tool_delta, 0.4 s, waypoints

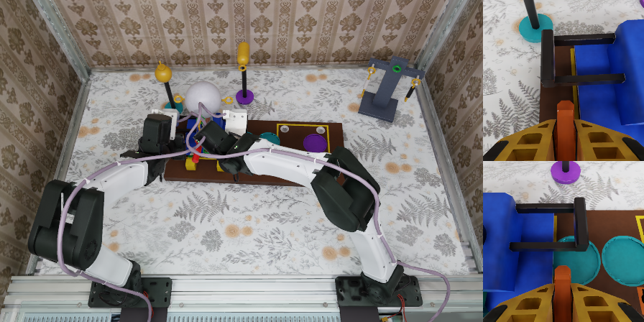R -36 854 556, 5 67 74, 100 -1 -6, 9. L -215 863 567, 6 67 74, 100 -1 -7, 10. Camera 959, -2 87 50, 100 3 0

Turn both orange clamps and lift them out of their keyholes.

R507501496499503501491 L510500496501503500490
